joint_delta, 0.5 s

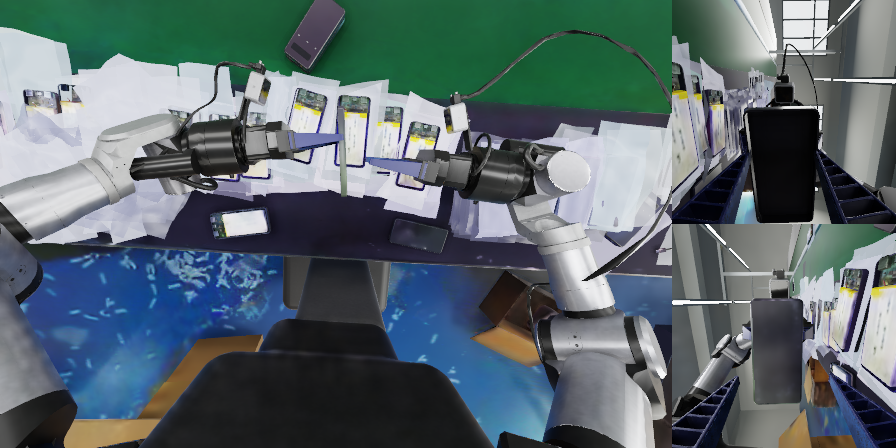R joints -16 -43 28 -80 -141 67 -114, 304 -57 210, 15 99 -2, 2 -2 -100, 92. L joints -53 56 -92 -83 30 -52 -24, 336 6 217, 19 -98 -1, 2 -1 100, 63. Camera 311 2 716, -23 -1 -97, 6 -100 -1

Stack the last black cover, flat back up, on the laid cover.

R502525481511514506522501 L486481493544488469484488
